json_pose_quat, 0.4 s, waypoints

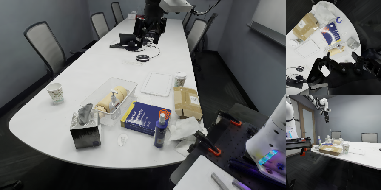R 514 75 436, 11 6 -99, 1 100 6, 88. Camera 91 543 641, 56 -59 -58, -71 -70 3
{"arm": {"position": [0.514, 0.075, 0.436], "rotation": [0.057, 0.006, 0.998, 0.031], "gripper": 0.088}}

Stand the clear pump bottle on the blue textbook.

{"arm": {"position": [0.620, 0.126, 0.307], "rotation": [0.017, -0.129, 0.992, 0.008]}}
